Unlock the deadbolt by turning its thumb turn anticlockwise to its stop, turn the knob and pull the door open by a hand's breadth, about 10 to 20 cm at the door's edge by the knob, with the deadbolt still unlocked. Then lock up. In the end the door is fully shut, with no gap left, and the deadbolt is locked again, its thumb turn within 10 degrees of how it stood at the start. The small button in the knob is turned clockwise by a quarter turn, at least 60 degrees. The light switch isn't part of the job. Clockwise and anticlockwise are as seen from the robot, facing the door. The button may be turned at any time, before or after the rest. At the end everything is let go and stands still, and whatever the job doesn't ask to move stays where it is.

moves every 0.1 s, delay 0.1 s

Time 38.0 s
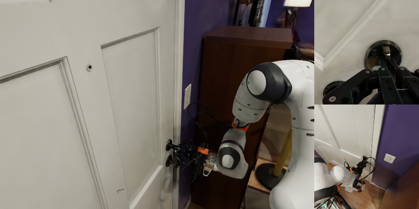C530 R512671441412500548534429562009e589556380

R500500498503502498490
R500500498
hold
hold
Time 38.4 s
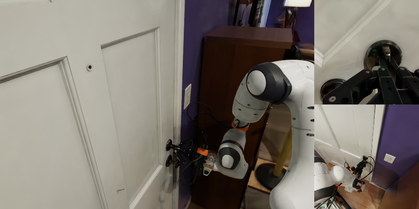C530 R512671441413500549533426559009e589556380

hold
hold
hold
hold
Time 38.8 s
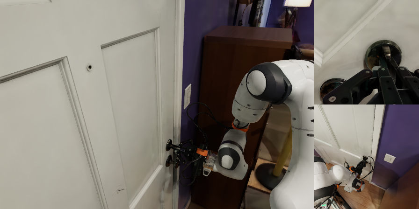C530 R513671441413500550533426558009e589555380

hold
R500500498500499501540
R501500498500499501540
R501500498500499501540
